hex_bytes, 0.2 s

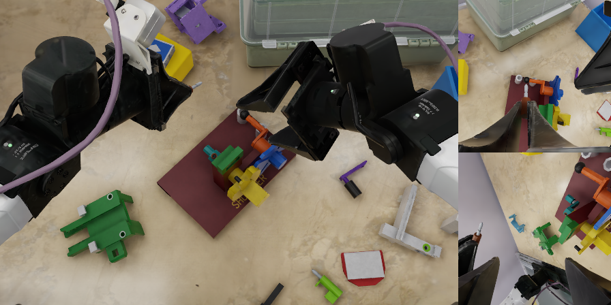R 39 616 302, -61 65 45, 57 75 -32, 78. L -75 577 330, 63 38 68, 77 -25 -58, 11. Camera 849, -1 93 38, 100 1 0

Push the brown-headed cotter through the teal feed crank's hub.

7EF86A8147BD7E97F300F7127EA85D92963F4D8FFF
